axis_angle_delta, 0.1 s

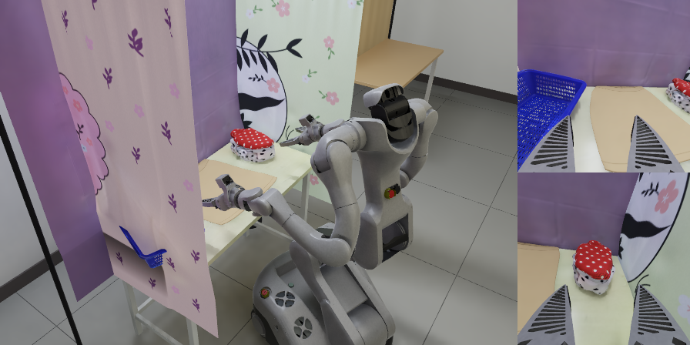R 459 -131 186, 87 8 -48, 22 -95 23, 114. L 294 406 179, 89 2 -46, 11 -98 17, 105. Base. Camera -992 1108 1282, 67 -49 -56, -59 -81 0

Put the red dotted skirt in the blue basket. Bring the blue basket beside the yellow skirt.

right position: 2.0 1.3 -0.6; rotation: -0.67 0.43 0.61 2.8; gripper: 11.4
left position: 0.7 1.3 -0.3; rotation: 0.77 0.54 -0.35 1.6; gripper: 9.6
base: 0.0 0.0 0.0
